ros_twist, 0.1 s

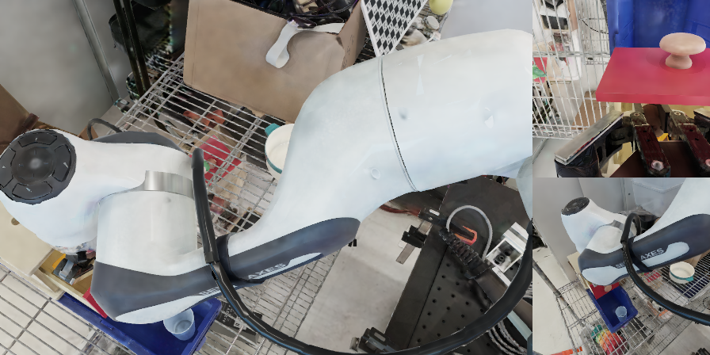R 762 289 181, 24 -9 -97, -4 99 -10, 22. Camera 393 402 847, 29 -45 -84, -84 -54 0

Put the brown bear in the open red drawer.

twist: {linear: {x: 0.000, y: 0.000, z: 0.000}, angular: {x: -0.04, y: 0.02, z: 0.00}}
gripper: {position: 0.000}
